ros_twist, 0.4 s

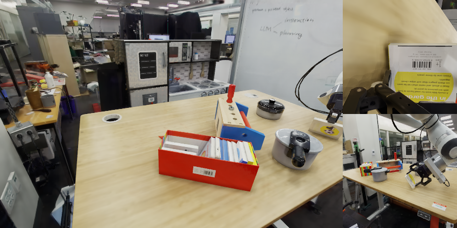R 421 -231 43, -20 78 -59, -11 58 81, 89. Camera 249 639 392, 77 -46 -45, -51 -86 2

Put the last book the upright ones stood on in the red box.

twist: {linear: {x: 0.001, y: -0.001, z: 0.000}, angular: {x: 0.01, y: 0.00, z: 0.00}}
gripper: {position: 0.089}
